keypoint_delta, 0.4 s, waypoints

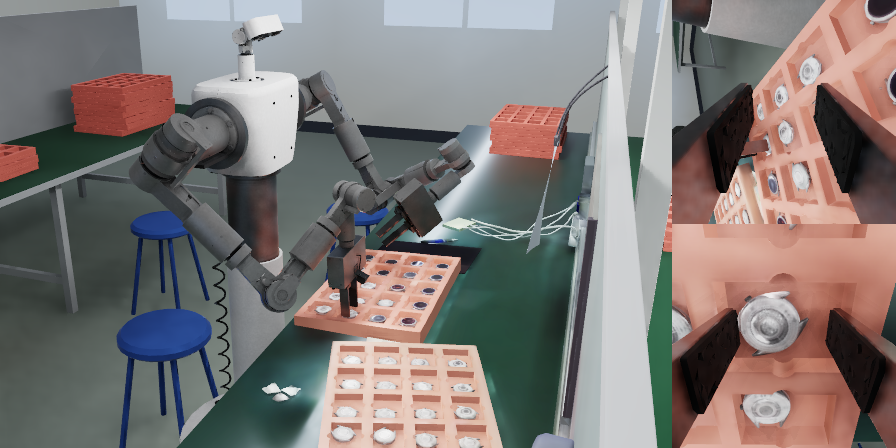R 35 840 1670, 5 100 -1, -36 1 -93, 51. L 139 739 1913, -76 57 -30, 45 80 39, 34. Camera 888, 0 34 94, 100 0 0

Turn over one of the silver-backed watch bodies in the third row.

R501511500499501495502501503 L500500500502504502498497498
